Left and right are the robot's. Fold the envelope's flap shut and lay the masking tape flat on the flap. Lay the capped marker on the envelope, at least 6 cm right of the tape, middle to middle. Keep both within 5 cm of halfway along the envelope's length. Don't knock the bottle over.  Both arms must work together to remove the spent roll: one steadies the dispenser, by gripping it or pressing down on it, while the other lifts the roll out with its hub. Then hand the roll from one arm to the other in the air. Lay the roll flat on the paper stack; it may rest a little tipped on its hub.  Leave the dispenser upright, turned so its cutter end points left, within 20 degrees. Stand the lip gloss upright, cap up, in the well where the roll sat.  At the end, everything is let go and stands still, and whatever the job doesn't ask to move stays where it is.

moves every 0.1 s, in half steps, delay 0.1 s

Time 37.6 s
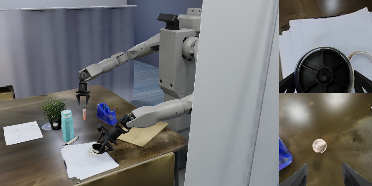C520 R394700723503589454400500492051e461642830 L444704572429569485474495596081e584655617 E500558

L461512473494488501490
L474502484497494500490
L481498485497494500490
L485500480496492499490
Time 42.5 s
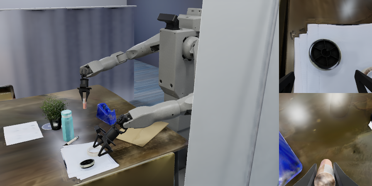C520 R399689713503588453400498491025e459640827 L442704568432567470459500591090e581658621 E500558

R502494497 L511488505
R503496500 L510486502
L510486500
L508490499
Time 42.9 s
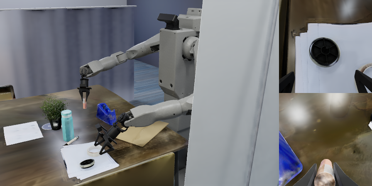C520 R399689713503588453400499491025e459640827 L444701569432567470459499591090e583658620 E500558

L508496499
L506498499
L506500499
L505500496
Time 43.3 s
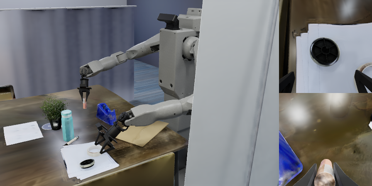C520 R399689713503588453400499491025e459640827 L444701569432567470459500591090e584658620 E500558

L505500496
L504500498
hold
hold
hold
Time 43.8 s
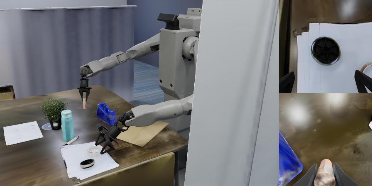C520 R399689713503588453400499491025e459640828 L445701569432567470459500591090e584658620 E500558

hold
R518484498500492500490 L499498512503498492494
R536472498500482500490 L498498523508494486494
R552460499499474502490 L491496538511492481487
R555456502499470504490 L484496555514490480491
R538466502499478504490 L481496548509496487495e471490504
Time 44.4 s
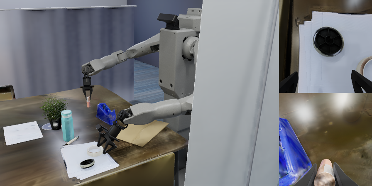C520 R408685713511588454402501479025e459638830 L448703571444577469453501588076e582659621 E500558

R539472500500480503490 L481500545511496488490e470484498
R553474501500474503490 L492498529508492481490
R549480500500478500490 L493486510506490487500
R547484499499482502490 L485502529507494490494
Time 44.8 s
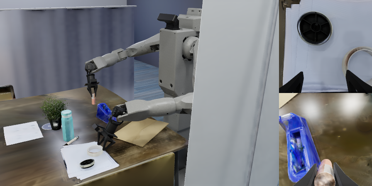C520 R418679713518588456407500463025e458635832 L447704579455585472448500585063e576658623 E500558

R558488501500480503490 L485524550508496489494e473488503
R569492502500476503490 L488532552506496487500e477486501
R566496500499476502490 L490524535505496493500
R558500501499480502490 L492510511502494497500
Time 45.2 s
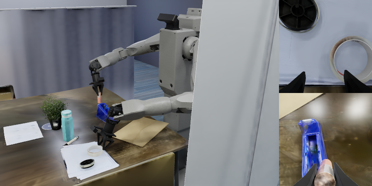C520 R429677712523588459413499450025e459633834 L445710589463590476446500584057e571658625 E500558

R552502502500482500490 L492514514502496497500e487482494
R533502501502488501490 L495516514e493474483
R519512501502492501490 L493496500
R512520501 L491480484
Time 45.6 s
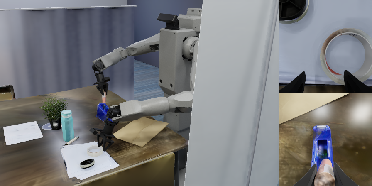C520 R437677712526588461419499442025e459633835 L445715594467592477445501583057e569656624 E500558

R512522501499496502490 L495482482
R509516501 L499492492e499464473
R504514501 L498496496e499458470
R501514498 L497484483
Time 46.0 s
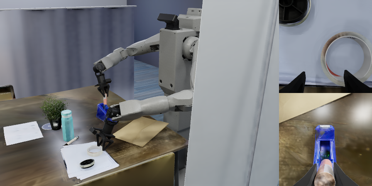C520 R439680713527588462420499440025e460634836 L445715593466591477445500583057e569654622 E500558

R498516499 L494478481
R500518500
R499518502 L506512509e500464476
R497514500 L504510508e499460473
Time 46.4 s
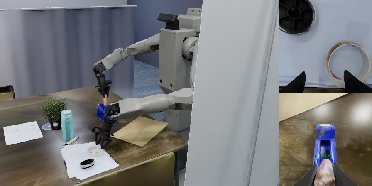C520 R439682713527588462420499440025e460634836 L443712591465591476444500583057e569650620 E500558

R498508499 L501492491
R498504499 L489472485
L497492498
L507514507
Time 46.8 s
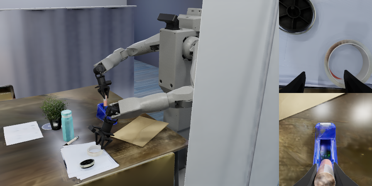C520 R439684713527589462420499440025e460635836 L442710590464590475444500583057e569647617 E500558

L509516509
L505508503
hold
hold
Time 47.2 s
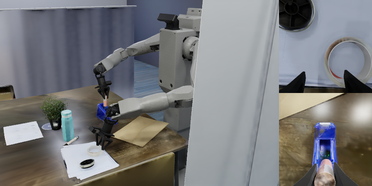C520 R439684713526589462420498440025e460635836 L443712591465591476444501583057e568646617 E500558

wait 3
R499506502496500492490 L491516499
R499512502489500485490 L482534495
R498518506485500480490 L480544491
R498518506484500481490 L474544502e459494517
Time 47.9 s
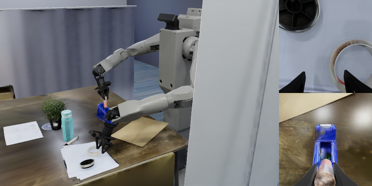C520 R439686713532585458420500439025e461636836 L444717588466591476443501582057e567646618 E500558

R498520506491500489490 L477532501500500500483e464488514
R499524504 L479516495500500500484
R500520500 L488506496502500501460
R502518497502500501490 L496502502500500500461
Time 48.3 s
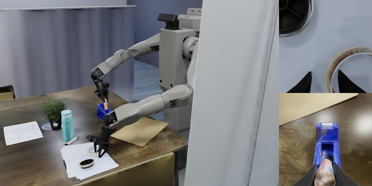C520 R439691714538580453421502439025e463638837 L440724587466591476443500582033e561646620 E500558

R506522492511500508490 L495500507500502500475
R508524489520500514490 L497498505500502500488
R511522484518500513490 L495498507500502500488e495482494
R511512481512500511490 L497500508500500500487e494480491
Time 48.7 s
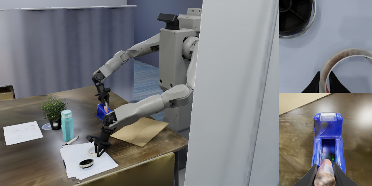C520 R440699714533586461420503440025e463640835 L440724587466591476443500582014e561645620 E500558

R505520489505500506490 L498478506
R503530495 L502458501
R501532498 L503436507
R499530502 L513428502
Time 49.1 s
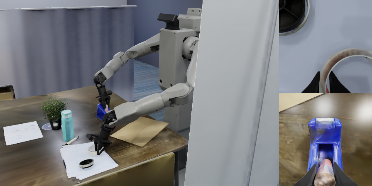C520 R440702711529589464420502440025e462642831 L440721590466591477443500582014e562643619 E500558

R502518504501500498518 L519430504
R503506500501500498518 L522438510
R504506501501500498514 L516468509e520470475
L508490503e506474485
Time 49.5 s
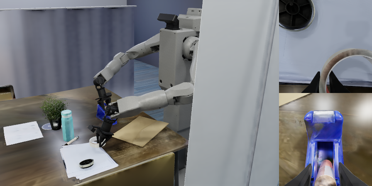C520 R440705712529589464420502440041e462643831 L443710592466591477443500582014e567640614 E500558

R494478508 L500490493
R487456515 L496486495
R485444519 L498490496
R483442517 L498490496e494468488
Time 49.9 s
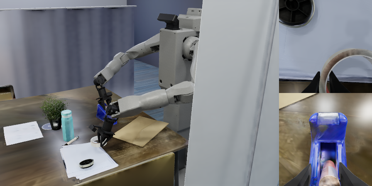C520 R441704713531588465421504439041e462642832 L444710592466591477444500583014e568638613 E500558

R482446512e499484512 L497492498e492466487
R491458506e500492507 L496484492
R498470503 L497488493
R504482508 L506504499
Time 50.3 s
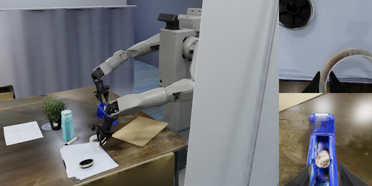C520 R436693714529588463420501440041e461639834 L443708592465591477443500582014e567635611 E500558

R504480505 L506510502
R500478503 L503506502e494474491
R498478503 Le492470490
R499478504 L495482494
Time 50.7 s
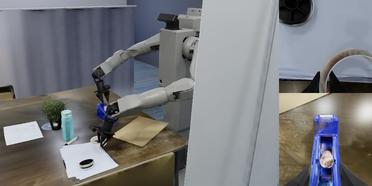C520 R438692715530588464421503439041e461638834 L444711593467591477444500583014e567633611 E500558

R499478502 L493484495
R497482500 L503504500
R497486500 L508512503
R502490501 L505506503
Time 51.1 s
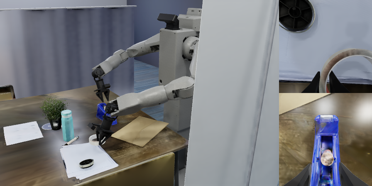C520 R437690715530589465421503439041e461638835 L443707592465591476443500582014e566631610 E500558

R499490502 L502502504
R500492500
R500492500
R500492500
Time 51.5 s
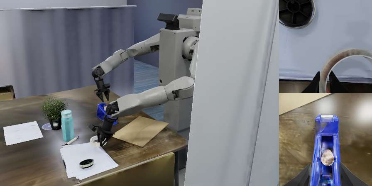C520 R437690715530588465421503439041e461638835 L444709592466591476443500582014e567631610 E500558

R500494500
R500496500
hold
hold
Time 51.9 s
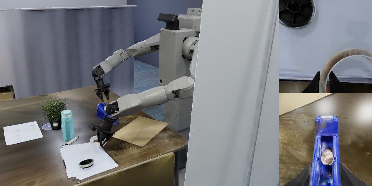C520 R437689715530588464421503439041e461637835 L444709592466591476443500582014e567631609 E500558

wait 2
R493496485496510499500 L522498520500508500490
R486496471491518499500 L546498539500516500490
R483496461488524499500 L560500547500520500490
R488504465491524496500 L566504541500518497490
R494510464492522494500 L562502541500518497490
